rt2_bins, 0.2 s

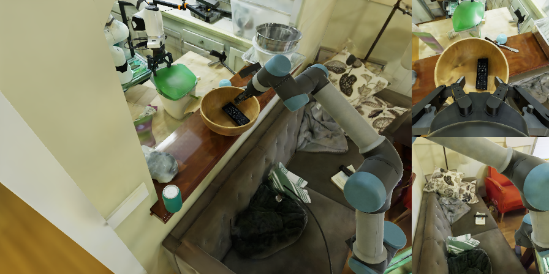R 671 370 953, 46 12 -88, 25 -97 0, 74. Camera -43 844 1726, 58 -24 -78, -38 -92 0

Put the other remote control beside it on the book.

0 130 128 119 126 129 127 32
